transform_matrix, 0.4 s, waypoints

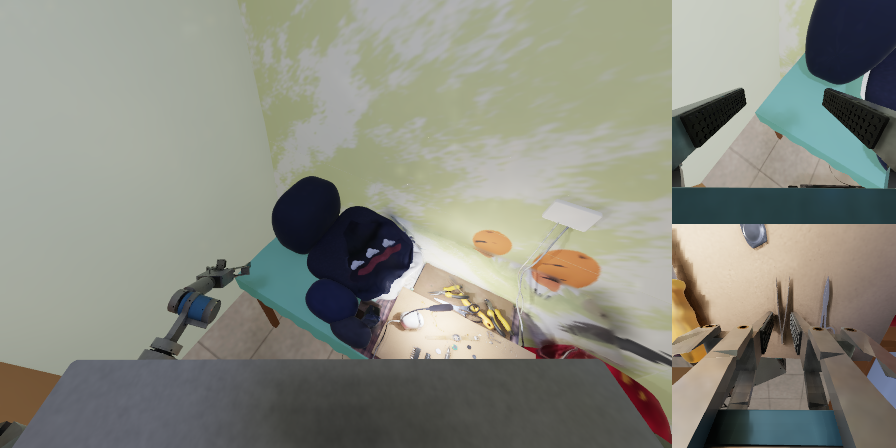R 157 -501 19, 1 0 -100, -51 -86 -1, 23. L 570 403 223, 75 1 -67, 2 -100 0, 93. Base. Camera 51 -1 1011, 69 0 -73, 0 -100 -1
right matrix: 0.859 -0.512 0.011 0.157 -0.512 -0.859 0.001 -0.501 0.010 -0.006 -1.000 0.019; gripper: 0.023
left matrix: 0.666 0.015 0.745 0.570 0.007 -1.000 0.014 0.403 0.746 -0.004 -0.666 0.223; gripper: 0.093
base: 0.000 0.000 0.000

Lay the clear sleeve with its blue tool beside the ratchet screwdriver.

right matrix: 0.859 -0.511 0.011 0.159 -0.511 -0.859 0.001 -0.501 0.010 -0.006 -1.000 0.021; gripper: 0.028
